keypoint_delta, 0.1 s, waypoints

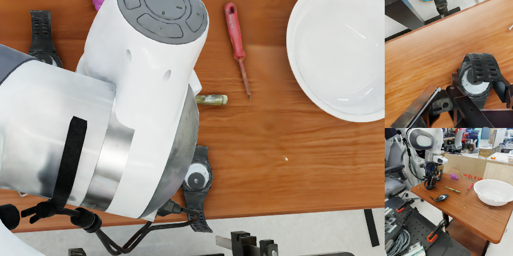R 54 700 52, -8 97 -24, -95 -1 30, 49. Camera 719, 27 96 12, 96 -27 0

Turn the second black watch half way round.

R496486483470505539547506515
